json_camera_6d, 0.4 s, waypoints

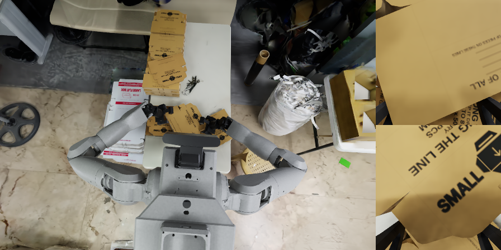R 110 11 1462, -58 10 81, 24 -93 28, 79. L -145 -58 1453, 46 18 87, 10 96 -25, 84. Camera 1470, 1 -30 -95
{"right": {"position": [0.110, 0.011, 1.462], "rotation": [-0.781, -0.360, -0.510, 0.243, -0.928, 0.283], "gripper": 0.079}, "left": {"position": [-0.145, -0.058, 1.453], "rotation": [0.880, -0.202, -0.430, 0.099, 0.963, -0.250], "gripper": 0.084}}

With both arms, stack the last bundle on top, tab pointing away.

{"right": {"position": [0.081, -0.001, 1.425], "rotation": [-0.785, -0.333, -0.523, 0.212, -0.937, 0.278], "gripper": 0.077}, "left": {"position": [-0.119, -0.051, 1.441], "rotation": [0.799, -0.226, -0.557, 0.063, 0.953, -0.297], "gripper": 0.079}}
